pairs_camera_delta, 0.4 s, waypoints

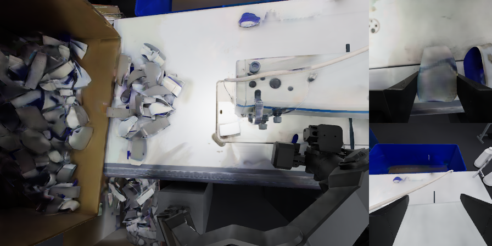R 392 -122 232, 13 -67 73, 99 1 -17, 86. L 318 76 508, 19 -13 97, 98 10 -18, 50. Camera 588, -18 -16 -97

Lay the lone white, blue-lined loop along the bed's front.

R: position x=+0 y=+0 z=+0 rotation rx=+0.0 ry=-0.1 rz=+0.0 | L: position x=+2 y=+1 z=+3 rotation rx=+0.1 ry=+0.1 rz=+0.0 grip=+17
